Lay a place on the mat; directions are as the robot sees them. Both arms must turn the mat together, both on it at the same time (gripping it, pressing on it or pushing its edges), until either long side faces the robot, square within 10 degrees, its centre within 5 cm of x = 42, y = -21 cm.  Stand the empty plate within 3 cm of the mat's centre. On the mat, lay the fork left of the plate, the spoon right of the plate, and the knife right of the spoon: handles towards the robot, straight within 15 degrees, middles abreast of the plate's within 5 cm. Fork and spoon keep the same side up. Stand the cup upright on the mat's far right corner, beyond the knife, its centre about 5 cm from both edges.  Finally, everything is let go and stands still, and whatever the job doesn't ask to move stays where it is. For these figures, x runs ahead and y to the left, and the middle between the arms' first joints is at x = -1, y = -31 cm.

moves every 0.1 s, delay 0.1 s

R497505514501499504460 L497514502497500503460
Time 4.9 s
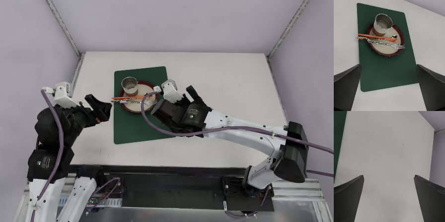C561 R522661346514546588577440519087 L439646335514529595592461498087

R494511528502499508460 L493529503494501506460
R492511529502498509460 L493531504494501507460
R490509537503499512460 L491534505493501509460
R483508540504497515460 L492533505494503510460
R481512545505496516472 L491537506493503512473
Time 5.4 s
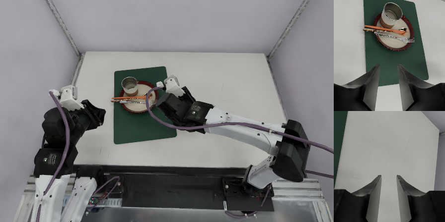C561 R522665354512547588581444519017 L437656336512538592594465502016

R482516548505496516495 L489540508493503512495
R480514549505496516500 L489538509494504513500
R478511549506495518500 L488537510495503513500
R480505537506496515500 L491524509498503510500
R481503538506496516500 L491523509498503510500
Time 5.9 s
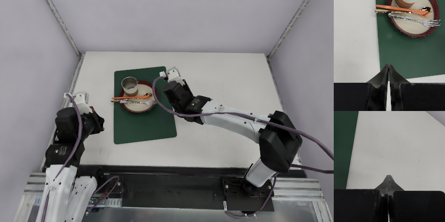C561 R520673368505547588587454519000 L434673337508551585597476505000

R480504539506496516500 L490524510498502511500
R481507546506496517500 L487533511497502513500
R485503539506497515500 L489526509498501511500
R482498541507496516500 L490523509498501511500
R478491544509496518500 L491520510500501511500
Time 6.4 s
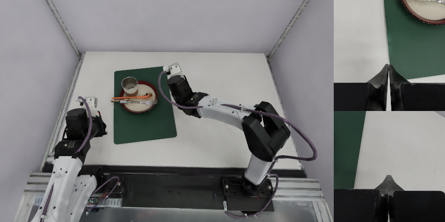C561 R518682381498547588592466520000 L431689337506562578599487503000

R476492551510496520500 L491526510499501511500
R479488545510497517500 L494521508499502509500
R479487545510497519500 L494517508501501508500
R477485546511497520500 L495512510504501506500
R475486553512497523500 L496518509504501506500
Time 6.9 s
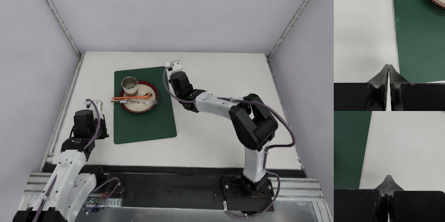C561 R515690393491545589594475522000 L429700338501568573600495503000

R480486544510498520500 L497512508504501505500
R482494539510498519500 L497508510505501504500
R481498535510497519500 L497507510506501503500
R480499536511497520500 L497509509506501503500
R483506532510498517500 L498505508505501503500
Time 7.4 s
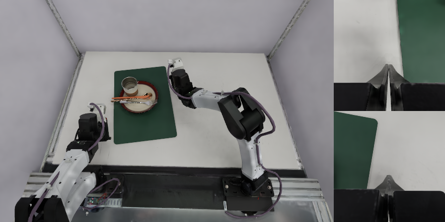C561 R512698404484541590596488523000 L429708338500569573600498503000

R486508528510499514500 L499497509505501502500
R485494523510499512500 L498492510506501502500
R485490521511499511500 L497491508505500502500
R486488521511499511500 L498493507504500502500
R487482521511500511500 L499494506504501502500
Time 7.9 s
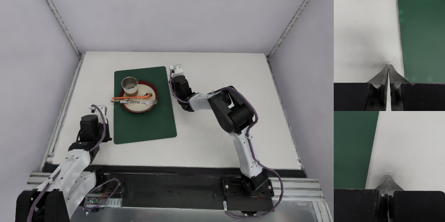C561 R511711407481541589597492524000 L429710338500568573600498502000

R489488518509500509500 L498499505504501502500
R491494515507500508500 L498504504503500502500
R492495513506500507500 L499507501
R493499512505500506500 L499509500
R495503510503500505500 L499508501
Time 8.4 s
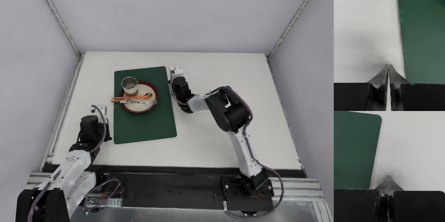C561 R509711410479534592597495524000 L429710340499565576600500502000

R495506509502500504500 L500509500
R496509508501500504500 L500508500
R497509506500500503500 L500508501
R498509505 L500510499
R498509504 L500512498
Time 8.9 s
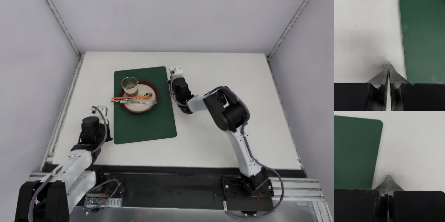C561 R508711411478530593597497524000 L428712340498565576600500502000

R499509504 L500511496
R498509504 L500511494497500500500
R498509504 L500510492496500500500
R499509502 L500512490494500500500
R501509500 L500513488493500500500
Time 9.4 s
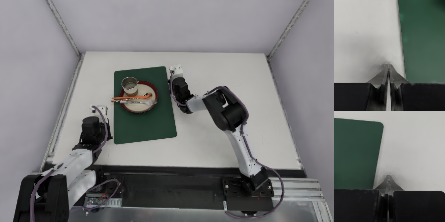C561 R507711412478529593597498523000 L428712343498561579600500502000

R502509498 L500513488493500500500
R502508498 L500513489494500500500
R502508498 L500512489494500500500
R502508498 L500511489494500500500
R502508498 L500510490495500500500
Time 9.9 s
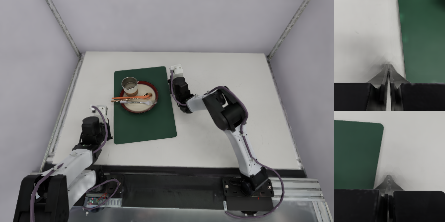C561 R507711413478528593597500523000 L428712343498561579600500502000

R502508498 L500510490495500500500
R502508497 L500510490495500500500
R502508497 L500509491495500500500
R502507497 L500508492495500500500
R502507497 L500508492495500500500
R502507497 L500508492495500500500
R502507497 L500508492495500500500
R502507497 L500508492495500500500
R502507497 L500508492495500500500
R502507497 L500508492495500500500
R502507497 L500508492495500500500
R502508497 L500508492495500500500
R502508497 L500508492495500500500
R496506497 L506508493495501499500
R490505496498499499500 L513507494495502499500
R484503496 L519507495495503498500
